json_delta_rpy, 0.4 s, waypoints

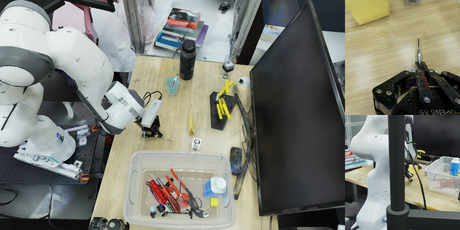R 460 66 15, 54 -22 -81, -39 -92 -1, 6. Camera 530 -382 977, -1 50 -86, 100 1 0

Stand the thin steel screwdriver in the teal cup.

{"arm": {"position": {"x": 1.6, "y": 13.5, "z": 67.4}, "rotation": {"roll": 2.7, "pitch": 7.3, "yaw": -1.9}, "grip": 0.00}}
